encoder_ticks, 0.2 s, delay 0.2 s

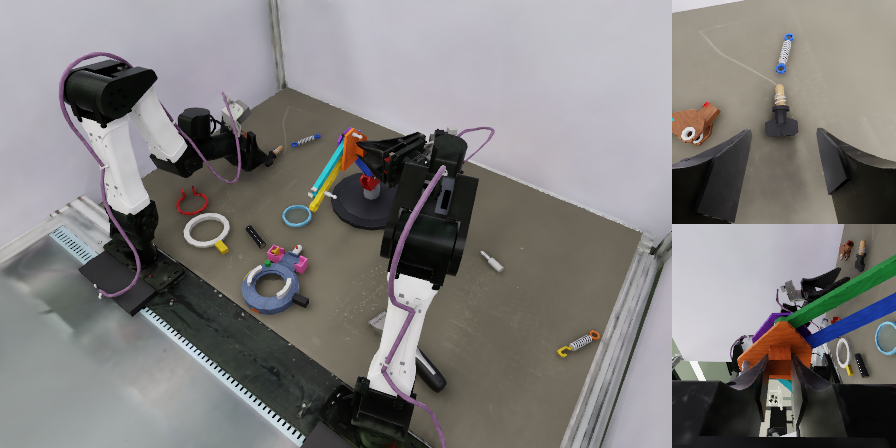R joints 18 109 60 50 -57 89, 379 -11 228, 25 97 0, 1 0 -100, 21. L joints 12 98 21 60 20 8, 390 334 61, 95 -14 -28, -16 -99 -3, 69. Camera -230 -399 776, 54 42 -73, 60 -80 -1
2255,3293,2733,2614,1395,3059,21,2189,3161,2290,2730,2277,2141,69

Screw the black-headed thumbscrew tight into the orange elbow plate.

2252,3292,2733,2612,1392,3060,1,2194,3186,2302,2747,2264,2111,68
